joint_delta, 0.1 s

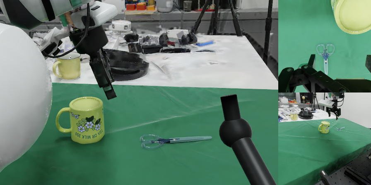R joints -1 11 -4 -133 -32 145 101, 535 -95 140, 7 -32 -95, 98 18 1, 88. Camera -217 -205 464, 92 5 -40, 6 -100 0

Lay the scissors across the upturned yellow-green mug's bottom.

R427516507513631520306501
